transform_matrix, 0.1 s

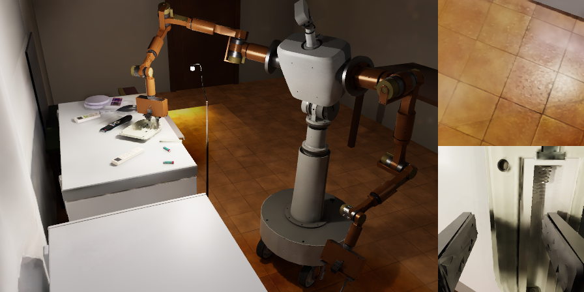R 618 -587 55, 0 0 -100, 41 -91 0, 35. L 527 458 -315, 49 -1 -87, 0 -100 1, 84. Base. Head -53 46. Camera 1602 941 850, -61 -65 -45, -73 69 0
right matrix: 0.912 0.409 0.000 0.618 0.409 -0.912 -0.004 -0.587 -0.002 0.004 -1.000 0.055; gripper: 0.035
left matrix: 0.873 -0.002 0.488 0.527 0.002 -1.000 -0.008 0.458 0.488 0.008 -0.873 -0.315; gripper: 0.084
base: 0.000 0.000 0.000
head: -0.928 0.798

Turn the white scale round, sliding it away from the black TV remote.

right matrix: 0.912 0.410 0.000 0.617 0.410 -0.912 -0.004 -0.587 -0.002 0.004 -1.000 0.050
left matrix: 0.872 -0.002 0.489 0.527 0.003 -1.000 -0.008 0.458 0.489 0.009 -0.872 -0.315
head: -0.926 0.798
